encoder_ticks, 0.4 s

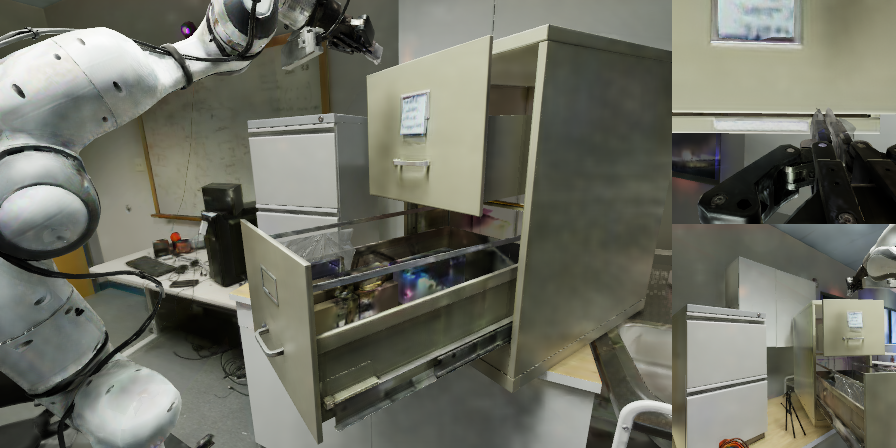R joints 5 -20 -18 -82 -19 130 12, 527 -224 762, 84 -39 -36, 42 91 0, 0. Camera -165 -553 590, 81 53 -24, 54 -84 -5
2105,1820,1848,1116,1829,3523,2181,0

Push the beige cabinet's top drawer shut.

2108,1782,1857,977,1837,3515,2198,0
